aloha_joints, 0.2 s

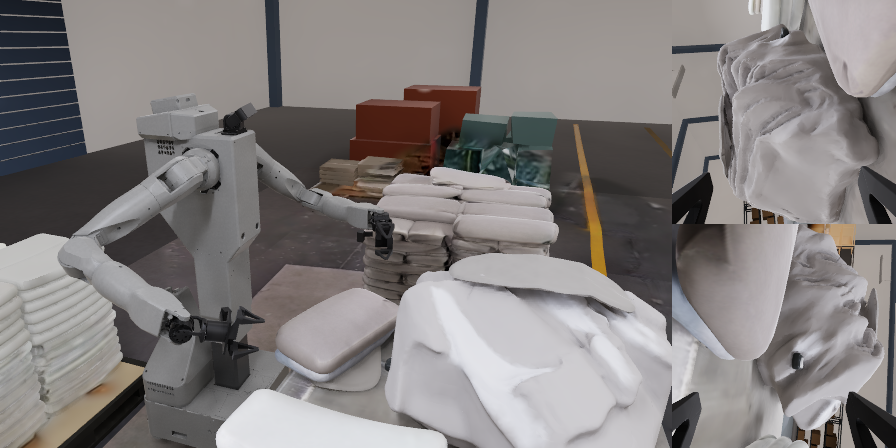R joints 46 -58 -33 94 36 44 -5, 454 -577 170, 82 52 -25, 23 10 97, 89. L joints 38 36 -45 -85 -38 -38 13, 687 20 231, 34 -93 -17, -4 16 -99, 89. Torso joints -345. Head 14 56. Camera 1053 -1682 955, -30 89 -34, 95 31 0
[0.668, 0.629, -0.778, -1.492, -0.671, -0.670, 0.232, 0.98, 0.806, -1.004, -0.581, 1.646, 0.625, 0.772, -0.083, 0.99, -0.345, 0.246, 0.983]

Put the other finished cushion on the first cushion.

[0.594, 0.624, -0.664, -1.505, -0.679, -0.646, 0.263, 1.00, 0.806, -1.004, -0.581, 1.646, 0.625, 0.772, -0.083, 1.00, -0.345, 0.246, 0.983]
